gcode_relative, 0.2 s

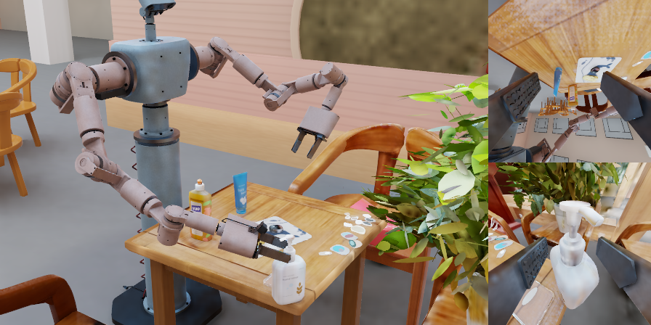R 792 -352 156, 84 44 -31, 47 -88 2, 64. L 515 270 218, -20 -57 -80, 94 -34 1, 82. Camera 1412 -1486 888, -52 78 -34, 83 56 0

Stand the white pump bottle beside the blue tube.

T1 G91 G1 X4.4 Y2.0 Z-1.2 A0.0 B0.0 C0.0 S22.9
T2 G91 G1 X0.0 Y0.0 Z0.0 A0.0 B0.0 C0.0 S82.0
